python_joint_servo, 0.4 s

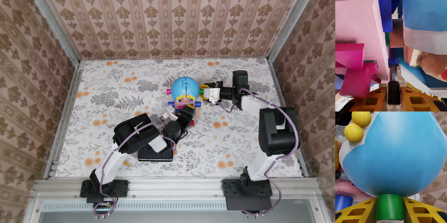R joints 4 100 57 5 -56 -83, 406 -133 155, 37 86 -36, 70 -1 71, 24. L joints -57 129 50 80 -27 -87, 349 -83 101, 87 -50 0, -1 -2 100, 11. Camera -154 6 958, 49 2 -87, 0 -100 -3
right.servo_j([0.073, 1.747, 0.997, 0.083, -0.973, -1.443])
right.gripper.move(0.024)
left.servo_j([-0.994, 2.252, 0.875, 1.401, -0.465, -1.514])
left.gripper.move(0.011)

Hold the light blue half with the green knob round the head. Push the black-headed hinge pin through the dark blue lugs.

right.gripper.move(0.000)
left.servo_j([-0.983, 2.255, 0.884, 1.396, -0.452, -1.512])
left.gripper.move(0.000)
